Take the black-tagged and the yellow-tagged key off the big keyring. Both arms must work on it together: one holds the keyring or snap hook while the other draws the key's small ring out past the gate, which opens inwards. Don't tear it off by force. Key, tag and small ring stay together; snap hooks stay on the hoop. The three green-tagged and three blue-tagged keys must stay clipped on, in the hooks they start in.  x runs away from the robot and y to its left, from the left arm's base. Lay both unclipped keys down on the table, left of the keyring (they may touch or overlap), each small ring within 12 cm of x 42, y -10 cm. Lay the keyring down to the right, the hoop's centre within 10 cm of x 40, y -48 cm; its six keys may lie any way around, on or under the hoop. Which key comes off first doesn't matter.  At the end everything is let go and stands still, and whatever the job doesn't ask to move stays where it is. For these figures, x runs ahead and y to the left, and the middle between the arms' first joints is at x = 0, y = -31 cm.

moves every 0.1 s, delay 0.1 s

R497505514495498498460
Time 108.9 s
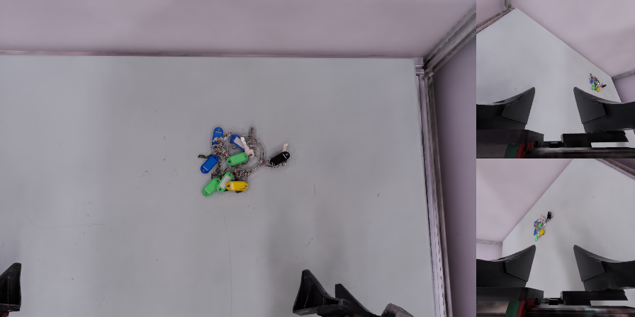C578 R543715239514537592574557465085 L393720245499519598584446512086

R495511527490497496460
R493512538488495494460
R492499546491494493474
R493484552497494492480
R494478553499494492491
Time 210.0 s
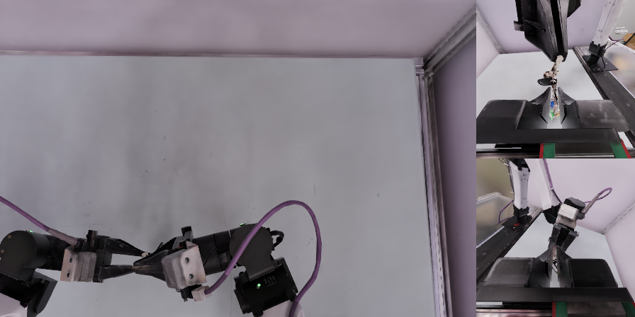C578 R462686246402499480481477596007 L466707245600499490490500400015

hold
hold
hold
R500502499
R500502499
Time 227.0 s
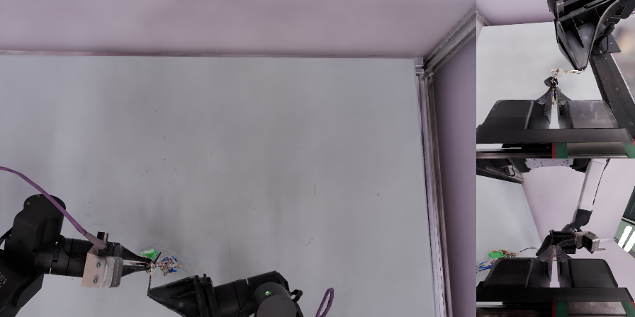C578 R468692233403492476505401512007 L464704244592537490490498401007

R499515495522498505494 L496502503501500510494
R499514496520497505494 L496501502501500509494
R498516496519497504494 L495502503502500509494
R499517496518498504494 L496503504501499509494
R499516496519498504494 L497501503502500508494
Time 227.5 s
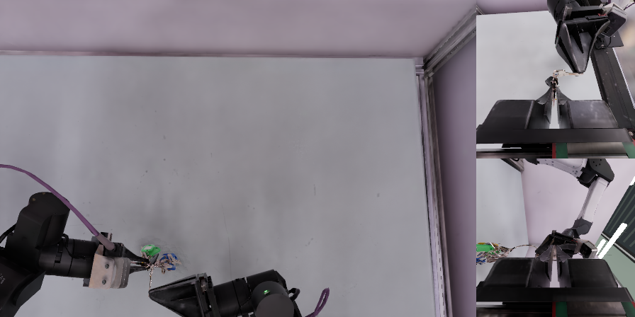C578 R468695232404492473512401487007 L464704244589545490490498401007

R498517497520498505494 L496501503502500509494
R498517497519498505494 L496501504502499509494
R498514497513498503494 L497501504501500507494
R499511496508498501494 L498500503501500504494
R499508495504498500494 L498499504502500503494
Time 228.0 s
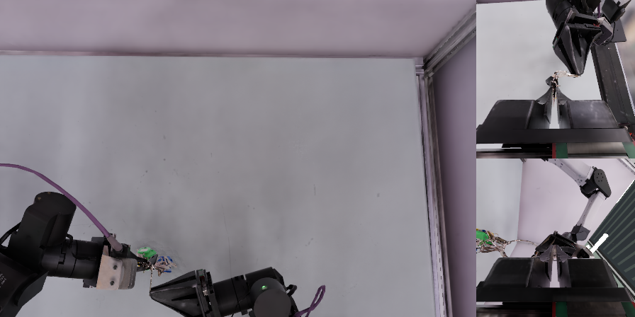C578 R468698232404493472517408465007 L463704244585552491490498400007

R499509496 L498501504
R499509496 L498501504
R500508496 L498501504
R500508496 L498501504
R499507497 L499501503
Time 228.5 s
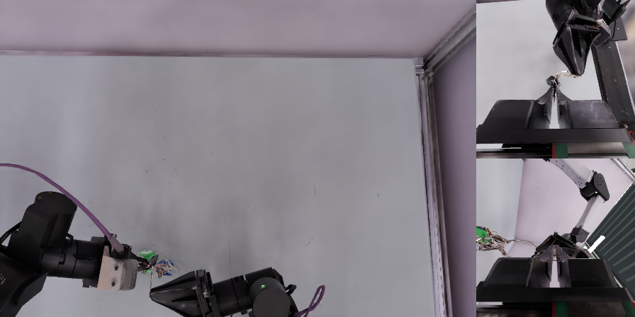C578 R468698232405493471518409462007 L463703244584553491490498401007

R499506498 L499501503
R499504499 L499500503
R500503499 L500498503
L501498502
L501498502
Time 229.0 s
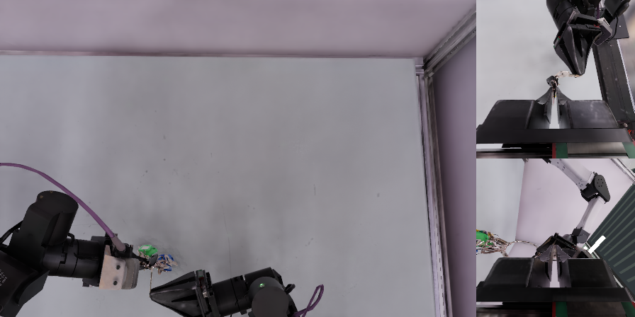C578 R467700231405493471518409462007 L463704244583555491490498400007

L501498502
L501498502
L501498502
L501498501
L501498501
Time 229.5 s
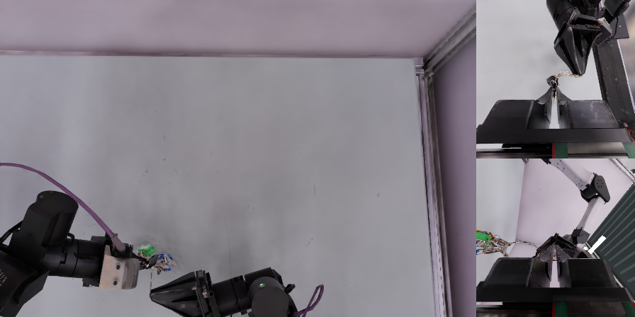C578 R468700231405494470518409463007 L463704244583555491490498400007

L501498501
L501498501
L501498501
L501498501
hold
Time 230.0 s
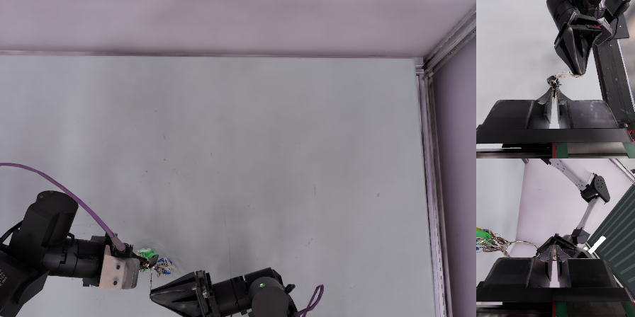C578 R468700231405494470518409463007 L463704244583555491490498400007

hold
hold
hold
hold
hold
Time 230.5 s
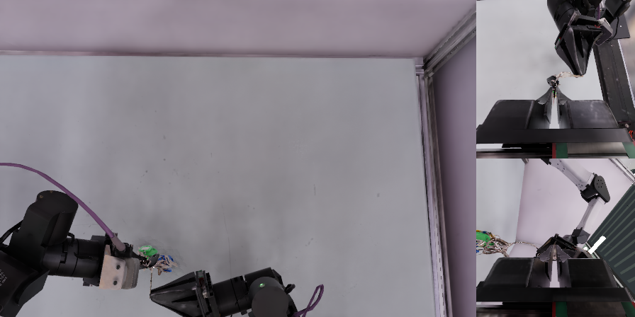C578 R468700231405494470518409463007 L463704244583555491490499400007

hold
hold
hold
hold
hold
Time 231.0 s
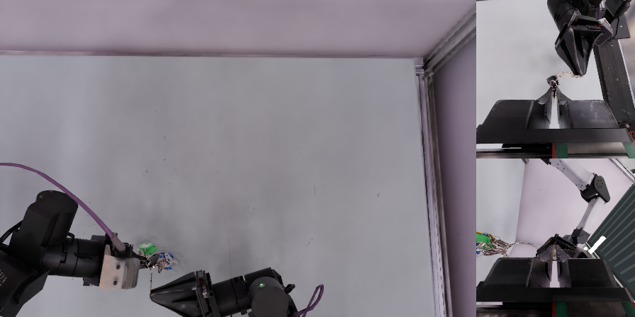C578 R468700231405494470518409463007 L463704244583555491490499400007

hold
hold
hold
hold
hold
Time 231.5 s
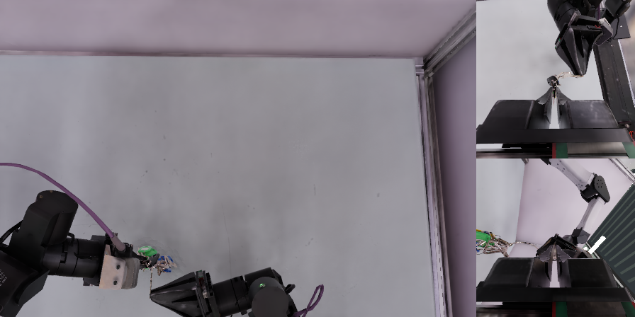C578 R468700231405494470518409463007 L463704244583555491490499400007

hold
hold
hold
hold
hold
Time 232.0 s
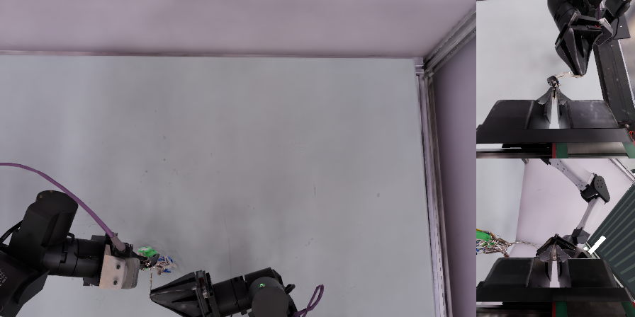C578 R468700231405494470518409463007 L463704244583555491490499400007

hold
hold
hold
hold
hold
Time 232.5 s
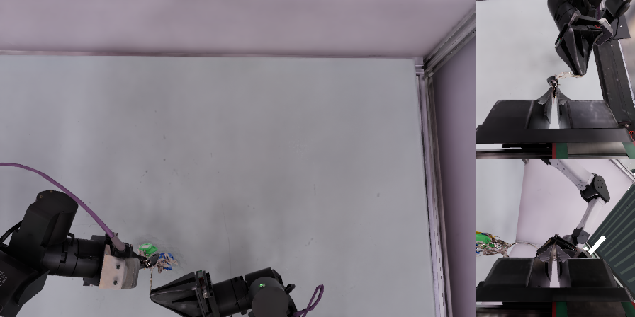C578 R468700231405494470518409463007 L463704244583555491490499400007

hold
hold
hold
hold
hold
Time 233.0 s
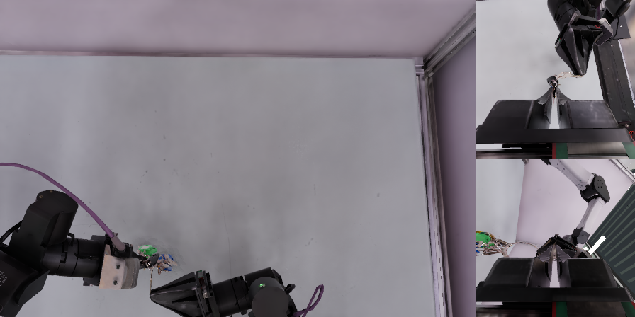C578 R468700231405494470518409463007 L463704244583555491490499400007

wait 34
R499501495
R498502491
R497502491
R496501490
R496500490
R496500488
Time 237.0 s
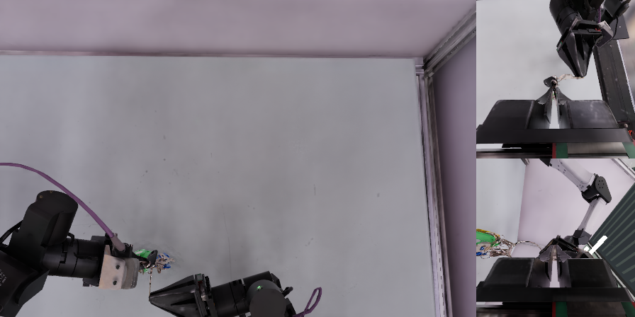C578 R467702230404494471517408464007 L463704244583555491490498400007

R497499489 L500500502
R497501488 L500499503
R497502486501497500494 L501499503
R496503485501497500494 L501499503
R497502486501496500494 L501499503
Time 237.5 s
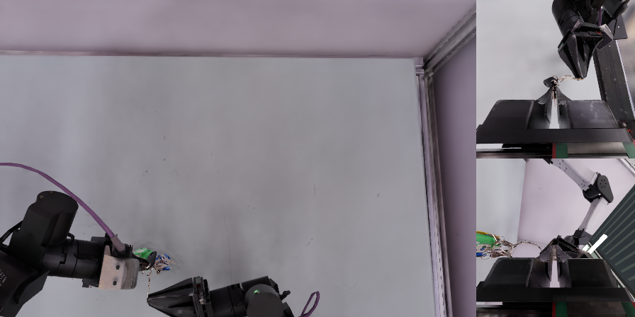C578 R466702229404493474517409463007 L463704244583555490490497401007

R498501486501495500494 L501499504
R498500486501495499494 L501499503
R498501487501495499494 L501499503
R498501487501495499494 L500499503
R499501487500495499494 L500499503
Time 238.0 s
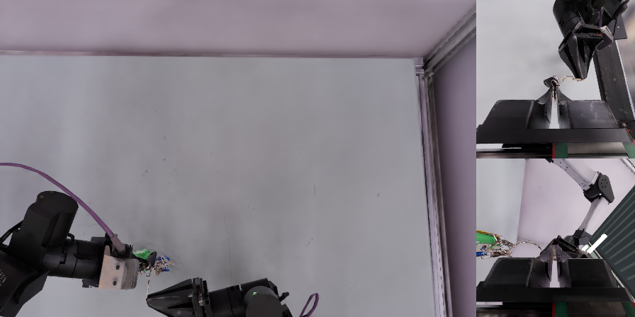C578 R466703229403493475516409462007 L463704243583555490490497401007

R499501487500495499494 L500500503
R499501488500495499494 L500500503
R499501489500495500494 L499500504
R499501491500495500494 L498500505
R500501492501495500494 L498500505
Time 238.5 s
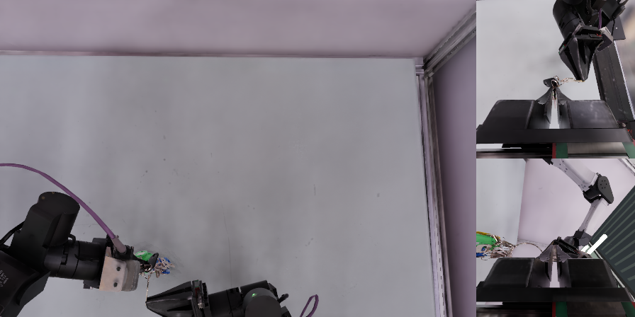C578 R465702228404493475516409463007 L463704243583554489489497401007

R499502492501495500494 L498501506
R499502492501495500494 L498501506
R499502493501496500494 L498501506
R500502493501496500494 L498501505
R500502493501496500494 L498501505
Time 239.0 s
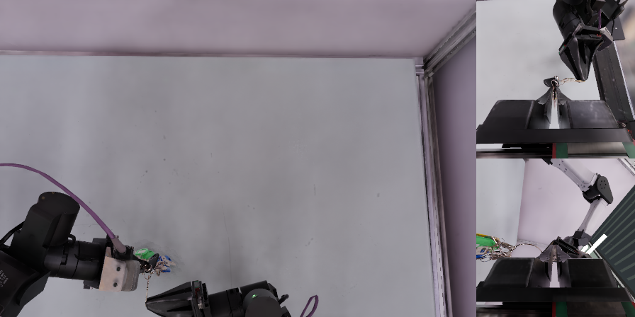C578 R465702228404493474517409463007 L463704243584554489489497401007

R500502493501496500494 L498501505
R500502493501496500494 L498501505
R500502493501496500494 L498501505
R499502493501496500494 L498501505
R499502493501496500494 L498501505
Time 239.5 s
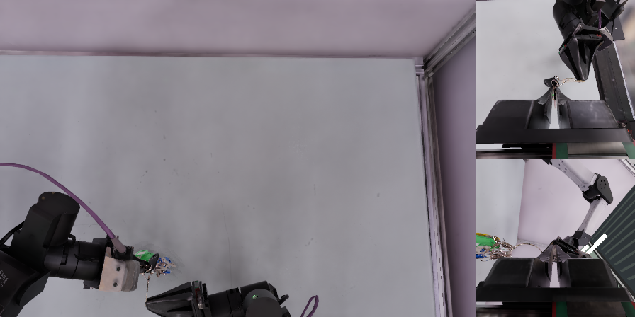C578 R465702228404493474517409463007 L463704243584554489489497401007

R499502493501496500494 L498501506
R499502493501496500494 L498501506
R500502493501496499494 L498501506
R500502493501496499494 L498501506
R499502493501496499494 L498501505
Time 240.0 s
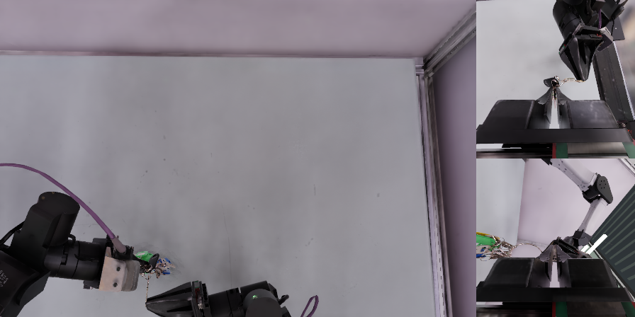C578 R465702228404493474517409463007 L463704243584554489489497401007

R500502493501496500494 L498501505
R500501494500496500494 L498501505
R500501493500496500494 L498501505
R500501493501496499494 L498501505
R500502494501496499494 L498501505
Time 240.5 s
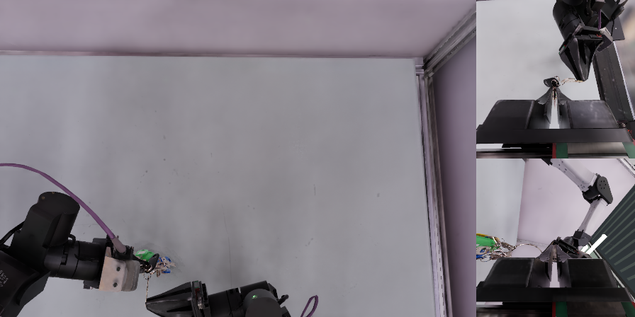C578 R465702227404493474517409463007 L463704243584554489489497401007

R500502494501496499494 L498501505
R500501494500496499494 L498501505
R500501494500496499494 L498501505
R500501494500496499494 L498501505
R500501494500496499494 L498501505
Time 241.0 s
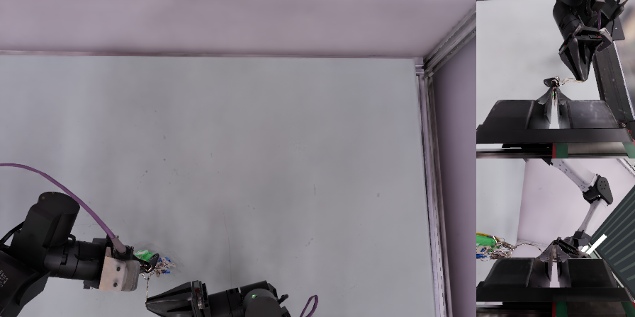C578 R465703227404493474517409462007 L463704243584554489489497401007

R500501494500496499494 L498501505
R500501493500496499494 L498501505
R500500494500496499494 L498501505
R500500494500496499494 L498501505
R500500494500496499494 L498501505
R500500494500496500494 L498501505
R500500493500496500494 L498501505
R500500493500496500494 L498501505
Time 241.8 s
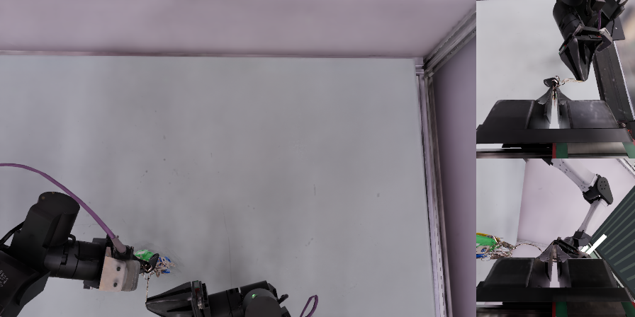C578 R465703227404493474517409463007 L463704243583554489489497401007

R500501494500496499494 L498501505
R500501494501496500494 L498501505
R500501494501496500494 L498501505
R500501494501496500494 L498501505
R500501494501496499494 L499501505
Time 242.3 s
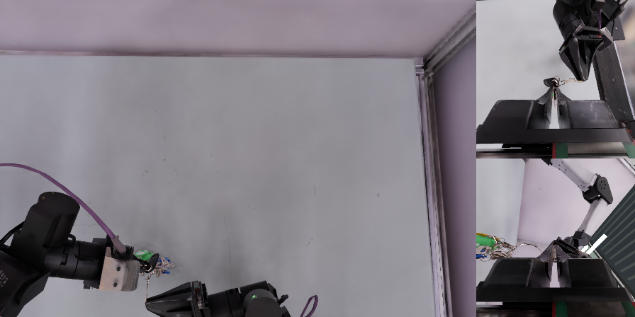C578 R465702227404493474517409463007 L463704243583554489489497401007

R500501494501496499494 L499500505
R500501494501496499494 L499500505
R500501494500496499494 L499500505
R500500494500496499494 L499500505
R500500494500496499494 L499500505
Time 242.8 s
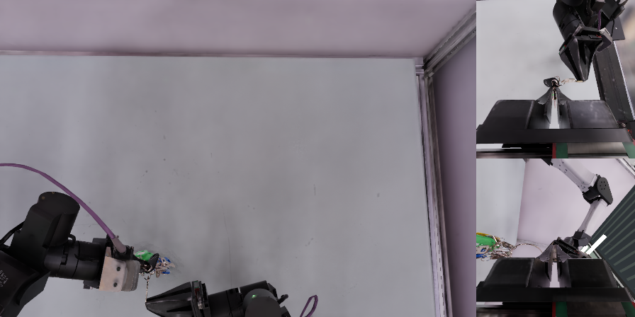C578 R465703227404493474517409462007 L463704243583554489489497401007

R500500494500496499494 L499500505
R500500494500496499494 L499500505
R500500494500496499494 L499500505
R500500494500496499494 L499500505
R500500494500496499494 L499500505501499500506
R500500494500496499494 L499500505
R500500494500496499494 L499500505
R500499496 L499500504
R500498497 L499501504
R500497497 L499500503
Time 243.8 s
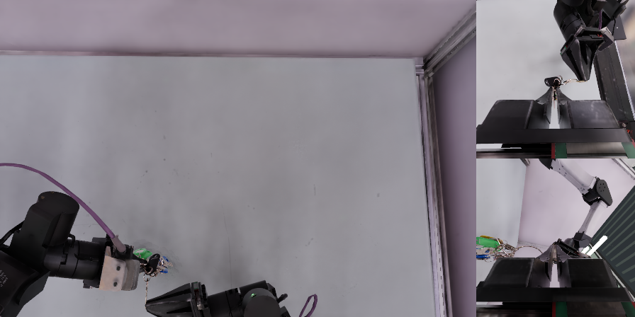C578 R465703227404494472517408464007 L463704243583554490489497401008

R500497498 L499500503
R500497498 L499500503
R500497498 L499500503
R500497498 L499500503
R500497498 L499500503
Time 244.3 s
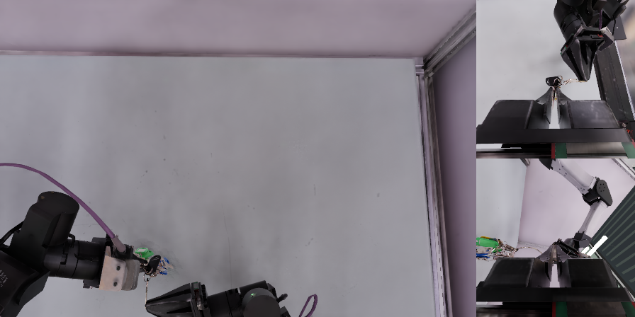C578 R465703226404494472516408464007 L463704243583554490490497401008

R500497498 L499500503
R500497498 L499500503
R500497498 L499500503
R500497498 L499500503
R500497498 L499500503
R500497498 L500500503
R500497498 L499500503
R500497498 L500500503
R499499496 L499500503
R498501493 L499500503
R498501493 L499500503
R498501494 L500500503
R498501494 L499500503
R498500494 L499500503
R498501494 L499500503
R498500495 L500500503
R498501495 L500500503
R498501495 L499500503
R498501495 L499500503
R498500495 L499500503
R498500495 L500500503
R498501495 L500500503
R498501495 L500500503
R498501495 L499500503501500500490
R498500495 L499500503
R498500495 L500500503
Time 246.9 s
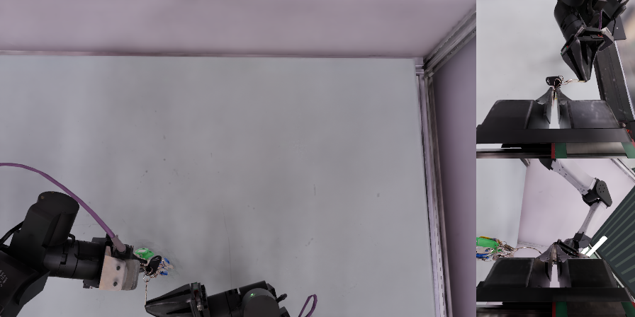C578 R465703226404494472517409463007 L463704243583554490490497401008

R498500495 L500500503
R498501495 L500500503
R499501495 L500500503
R498500495 L499500503
R498501495 L499500503
R498501495 L499500503
R499500495 L500500503
R499500495 L500500503
R498500495 L500500503
R498501495 L500500503
R499501495 L499500503
R498501495 L500500503
R499500495 L500500503
R498500495 L500500503
R498500495 L500500503
R501495499493499498494 L501501503501500494493
R503489502485499496494 L502502503500500489493
R504484504478499493494 L503503503500500484493
R505479505475500492494 L504500502500500481493
R505476508474500492494 L506498502501500479493
R505474512473501492494 L506497503501500479493
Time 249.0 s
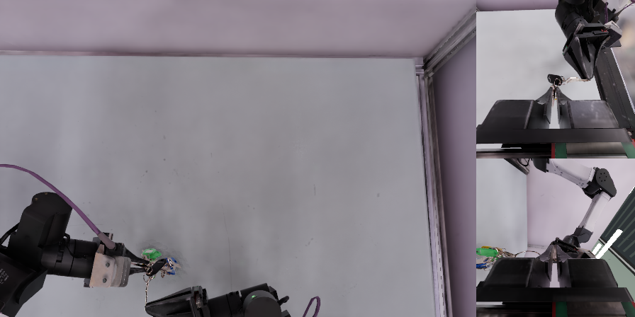C578 R465701226404494473511402483007 L464706243590542489489496401008

R503475516473501492494 L505500503500500480493
R502475518473502492494 L504502502498500481493
R502480516480502494494 L503502500497500487493
R501480517482503495494 L503502498497500488493
R501480517484503495494 L503502496496500489493
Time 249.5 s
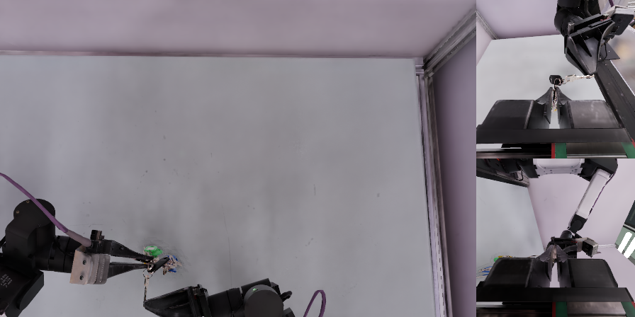C578 R466696228404495473501401513007 L465705245598519490489500401008

R501481517483503495494 L502506494495500490493
R501483516486504496494 L502505494495501493493
R502483518487505496494 L503505494494501494493
R502484520486506496494 L503509493493501494493
R501485522483506495494 L503515493491501494493
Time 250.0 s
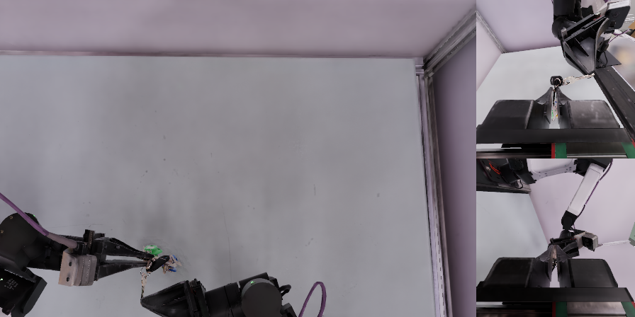C578 R465693230404496471497403525007 L465703246599507490489505401008

R502488524482507494494 L503518493489501494493
R502490523486508496494 L504518493489501497493
R502492522490508497494 L503517493489501500493
R502493521493509498494 L503517492488501502493
R502493521495509499494 L503520493487501504493
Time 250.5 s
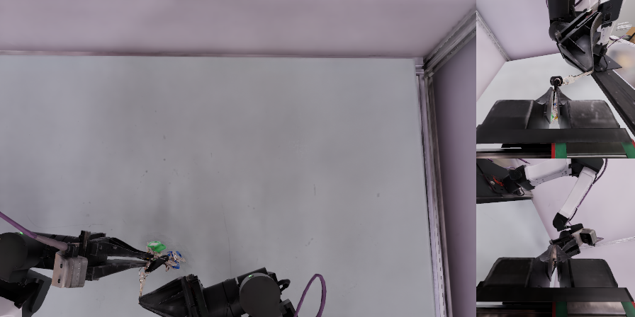C578 R464691230405496469492408537007 L465701245599497489489509401007

R502494521495509499494 L503523493487500505493
R502495522495510499494 L503523494488500505493
R502494521496509499494 L503520494489500504493
R501494520498509500494 L503516495491500504493
R500495518500508500494 L503512495493501503493
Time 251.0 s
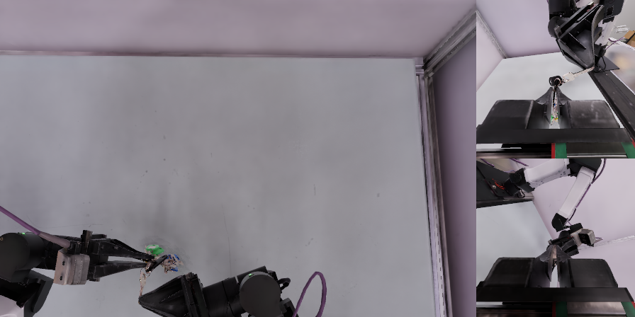C578 R465691230405496469490410542007 L465704245599497489490505401007

R500497514502507501494 L503508495495501502493
R499497511503506501494 L502505495497502501493
R499498508504504502494 L501503495498502501493
R499498506504503502494 L500502496
R500497504504502502494 L500501496
